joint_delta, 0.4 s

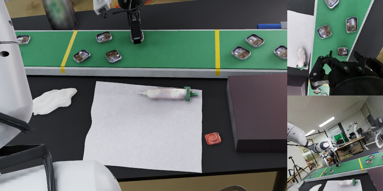R joints 17 44 -22 -94 24 135 60, 688 -30 68, 2 2 -100, 98 21 2, 87. Camera -123 -204 748, 63 14 -76, 9 -99 -11

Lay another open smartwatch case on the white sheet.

R504517494520493485519501
